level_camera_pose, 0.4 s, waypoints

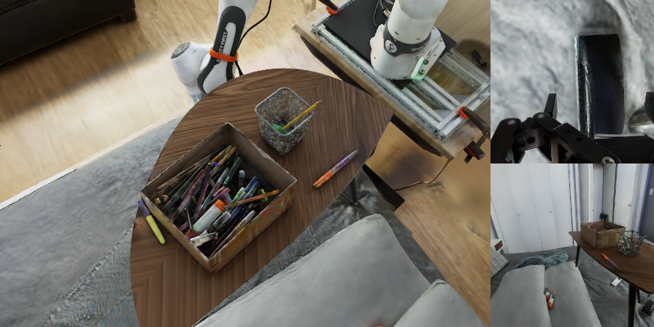R -29 1480 846, 41 85 -35, -43 -16 -89, 88. Camera 1075, 1 89 46, 100 -1 0
R493870461541585465457484411088

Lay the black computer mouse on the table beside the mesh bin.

R494880457538585463454483413088
